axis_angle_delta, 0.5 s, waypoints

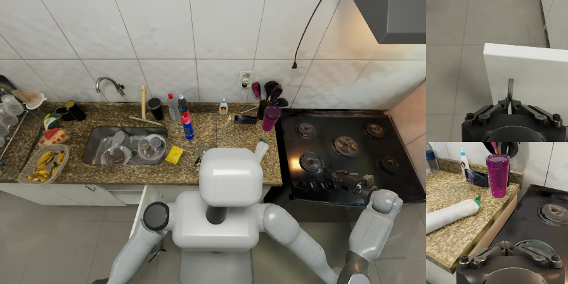R 291 -567 216, 70 40 -59, 48 -88 -2, 0. L -49 448 -146, 4 49 -87, 100 -1 4, 8. Camera -162 -4 1275, 50 2 -87, 2 -100 -1

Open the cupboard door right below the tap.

right position: 0.0 0.0 0.0; rotation: -0.96 0.25 0.14 0.1
left position: -0.1 -2.6 0.3; rotation: -0.55 -0.03 0.84 4.8; gripper: 0.0
